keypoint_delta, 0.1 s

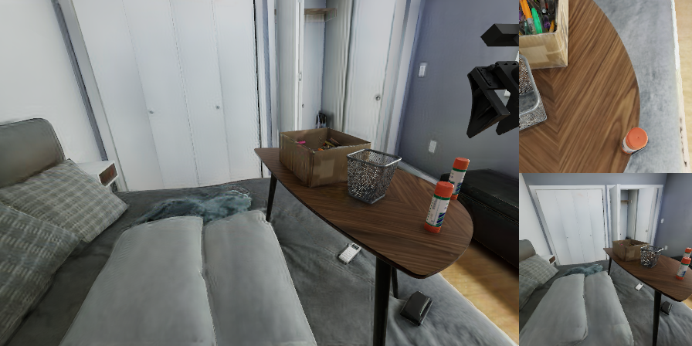R 450 126 474, -16 73 67, 97 0 23, 72. Camera 316, -1 40 92, 100 2 0

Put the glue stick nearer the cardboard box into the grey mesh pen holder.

R528530522495508486493509493
